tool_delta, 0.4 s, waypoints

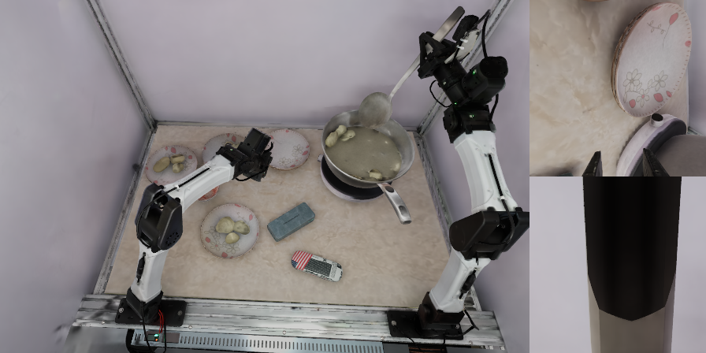R 393 433 686, -37 -28 89, 91 6 40, 9. L -9 831 588, 32 80 51, 37 -60 71, 27. Camera 965, -1 84 54, 100 1 0

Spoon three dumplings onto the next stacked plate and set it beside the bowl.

R500500500500500500491 L505504514503507497500
